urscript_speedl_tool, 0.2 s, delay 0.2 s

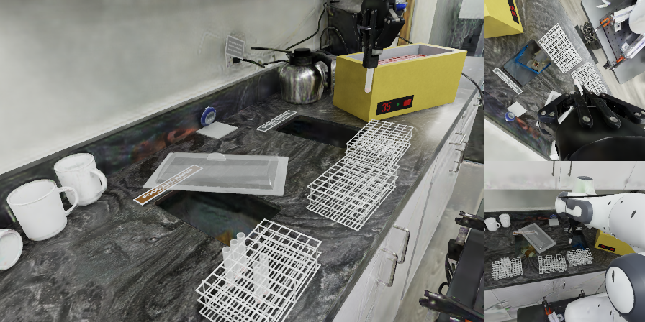R 243 166 664, -1 100 0, 24 0 -97, 12. Camera 414, -3 49 87, 100 7 0

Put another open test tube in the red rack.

speedl(in_tool([0.131, -0.257, -0.032, -0.01, 0.01, 1.10]), a=5)
rq_move(255)
